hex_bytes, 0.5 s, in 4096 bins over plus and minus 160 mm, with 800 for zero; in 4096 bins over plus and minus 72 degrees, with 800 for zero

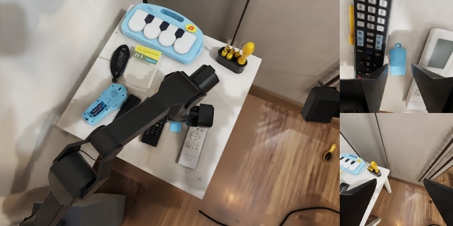R 332 462 173, 9 63 78, 99 -1 -11, 86. L 21 733 180, 0 100 0, 99 0 -13, 42. Camera 762, 0 96 26, 100 0 0

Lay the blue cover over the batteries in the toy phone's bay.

80080080080080080000081E74082A7FE800808802
